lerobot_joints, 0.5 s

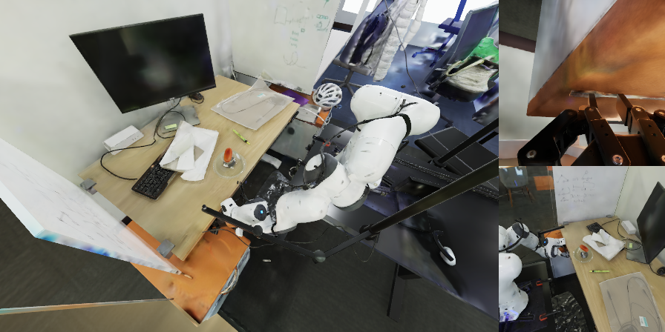R joints 89 98 -35 -80 39 203 33, 464 562 -136, 69 35 -63, -46 89 0, 31. Camera 119 695 801, 31 -48 -82, -83 -55 0
{"j1.pos": 89.4, "j2.pos": 98.3, "j3.pos": -34.7, "j4.pos": -80.3, "j5.pos": 39.4, "j6.pos": 202.6, "j7.pos": 32.7, "grip.pos": 35}

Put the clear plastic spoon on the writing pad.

{"j1.pos": 91.4, "j2.pos": 94.8, "j3.pos": -32.3, "j4.pos": -85.1, "j5.pos": 38.9, "j6.pos": 202.8, "j7.pos": 32.3, "grip.pos": 35}
